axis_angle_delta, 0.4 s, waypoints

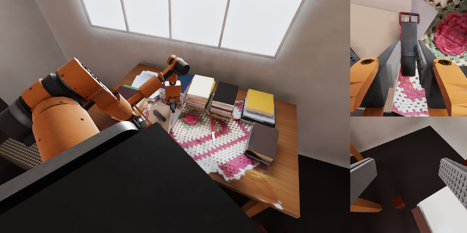R 620 -397 123, 75 0 -66, 1 -100 0, 73. L 473 604 137, 5 6 -100, 83 -56 0, 19. Base. Head 50 49. Camera 31 46 868, 42 51 -76, 77 -63 0

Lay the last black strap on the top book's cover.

right position: 0.0 0.0 0.0
left position: -2.1 1.6 -0.9; rotation: -0.02 0.00 1.00 8.6; gripper: 0.0
base: 0.0 0.0 -0.1
